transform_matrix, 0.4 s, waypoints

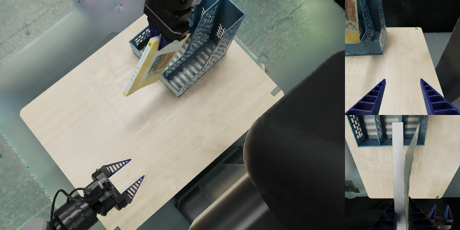R 421 -79 324, -1 28 -96, -100 -5 0, 18. L 223 181 193, 0 -93 -37, -100 0 1, 59. Camera 170 86 978, 13 -11 -99, -65 -76 0
right matrix: 0.050 -0.999 -0.014 0.421 -0.958 -0.052 0.283 -0.079 -0.283 -0.001 -0.959 0.324; gripper: 0.018
left matrix: 0.006 -1.000 0.001 0.223 -0.373 -0.003 -0.928 0.181 0.928 0.005 -0.373 0.193; gripper: 0.059

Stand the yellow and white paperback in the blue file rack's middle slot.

right matrix: 0.054 -0.999 -0.008 0.460 -0.977 -0.055 0.208 -0.083 -0.209 -0.003 -0.978 0.338; gripper: 0.000
left matrix: 0.006 -1.000 0.001 0.223 -0.374 -0.004 -0.927 0.181 0.927 0.005 -0.374 0.192; gripper: 0.060
